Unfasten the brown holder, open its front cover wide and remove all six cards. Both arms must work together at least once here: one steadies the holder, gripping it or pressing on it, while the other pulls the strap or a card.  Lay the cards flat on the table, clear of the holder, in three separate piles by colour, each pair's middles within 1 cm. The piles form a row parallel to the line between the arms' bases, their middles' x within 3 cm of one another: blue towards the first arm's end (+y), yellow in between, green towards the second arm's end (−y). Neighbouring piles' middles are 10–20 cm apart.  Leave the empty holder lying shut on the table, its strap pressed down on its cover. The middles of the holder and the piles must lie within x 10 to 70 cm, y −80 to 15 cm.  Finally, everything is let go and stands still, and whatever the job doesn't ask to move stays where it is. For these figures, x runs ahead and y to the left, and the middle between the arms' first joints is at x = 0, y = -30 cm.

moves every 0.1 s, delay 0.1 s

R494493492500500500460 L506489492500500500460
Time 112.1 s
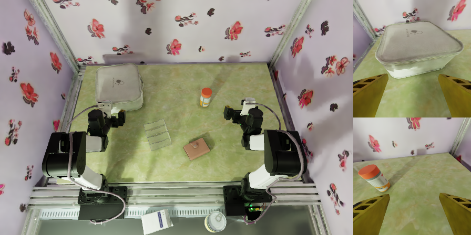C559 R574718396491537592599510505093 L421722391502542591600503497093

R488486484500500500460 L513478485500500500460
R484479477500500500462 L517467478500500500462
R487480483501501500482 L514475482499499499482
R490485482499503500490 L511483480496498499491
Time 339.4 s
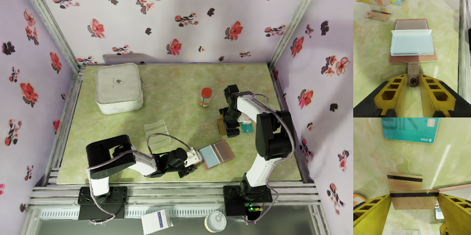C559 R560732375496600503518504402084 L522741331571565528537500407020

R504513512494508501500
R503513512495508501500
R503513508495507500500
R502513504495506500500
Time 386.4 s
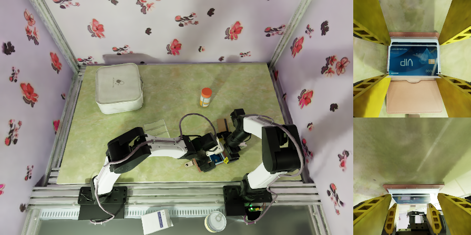C559 R551739344460590484538500407087 L537741339545588517536499407084

R505501500501500497500 L489500496
R505501500500500497500 L490500496
R505501501500500497500 L490500496
R505501501501500497500 L490500496
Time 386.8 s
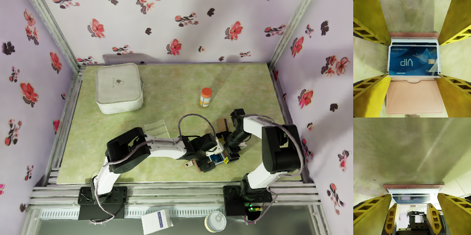C559 R551739344460590484538500407087 L537741339547587518536500407084

R505501500501500497500 L490500496499500503500
R505501500500500497500 L490500496499500503500
R505501500500500497500 L493500497499500503500
R505501500500500497500 L493500497499500503500
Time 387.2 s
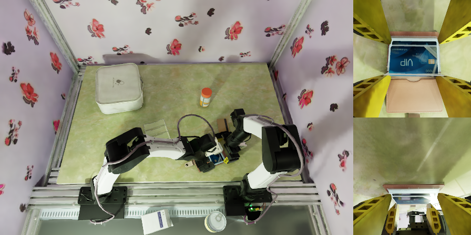C559 R551739344460590484538500407087 L536740338547586518536500407084

R505501500501500497500 L494500497499500503500
R505501500501500497500 L494500498
R505501501501500497495 L496499498
R505501501501500497495 L499499500
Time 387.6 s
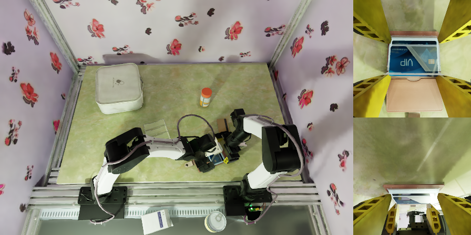C559 R551739344460590484538500407085 L534740338544588517537500407084

R505500501500500497494 L506500502
R505498501 L513499505
R505496501500501498500 L514498505
R504495501 L514499506501500497500
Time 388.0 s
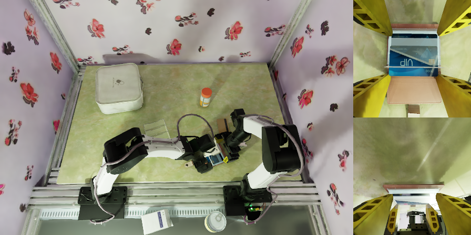C559 R551739344460590484538500407080 L533740337542589516537500407084

R504493501499501501500 L515499506501500496500
R503492501498501503500 L516499506501500496500
R502490501497501507500 L516499506501500496500
R499488501495501510500 L516499506502500496500
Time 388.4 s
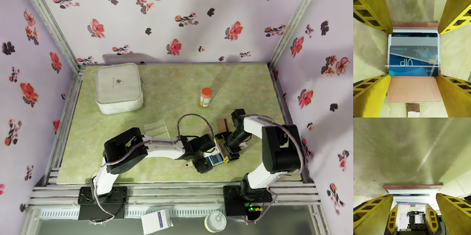C559 R552739344459590483538500407080 L533740337541590516537500407084

R495489500496501509500 L515500506502501496500
R491489499496500508500 L514500505502501496500
R488490498498500507500 L511500504501501496500
R485490497498501507500 L509500503501501497500
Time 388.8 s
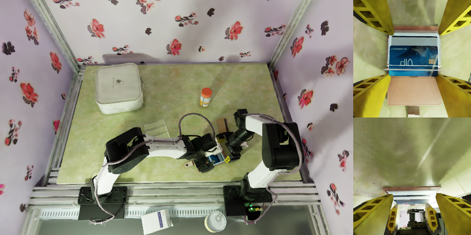C559 R553739344456588481537499407080 L535740338542589516537500407084

R486490497498501507500 L506499502501501497500
R487491498498501506500 L505499502
R488491498498501506500 L504499502
R488491498498501506500 L503499501
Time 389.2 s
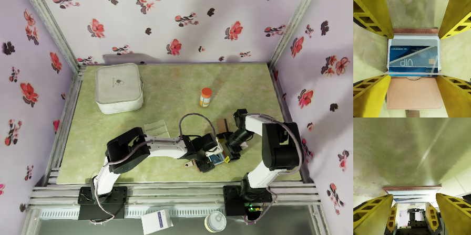C559 R552739344456588481537499407080 L536741338543589517537500407084

R488491498498501506500 L502499501
R489491498498501506500
R490491498499501506500
R495493499499501504500
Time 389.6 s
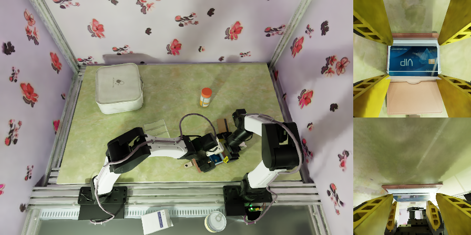C559 R550738344453586480537499407080 L537740338544588517537500407084

R498494500
R500496501 L498500499
R501497502 L497500499
R501497504 L497500499
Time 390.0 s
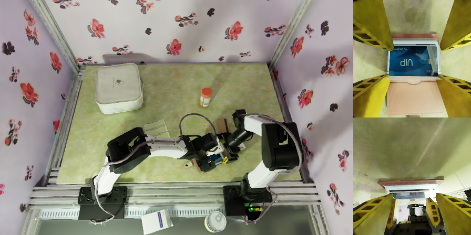C559 R549738342451585479537498407080 L537740339545588517536500407084

R501498504 L497500499
R501498505 L498500498
R501498505 L498500498
R501499504 L497500499
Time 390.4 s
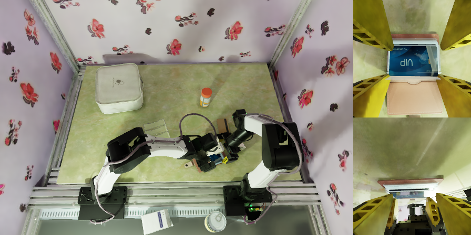C559 R549737343451585479537498407080 L537740339545588517536500407084

R501500502 L497500499
L497501499
L498501498
L498500499
L497501499
L497501499
L498501499
L498501499
L498500499
L498500499
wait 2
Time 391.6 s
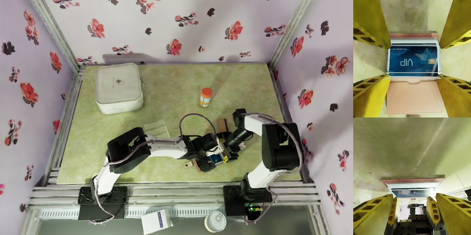C559 R549737343451585480537499407080 L537740338544588517536500407084

hold
R500502501
R499503501
R499504501
R498504501
R498505501
R497506500
R497507500
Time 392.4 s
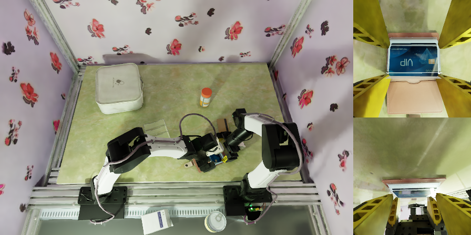C559 R549737344451585481536500407080 L537740338544588517536500407084

R498508499
R499509497
R499509496
R500509495
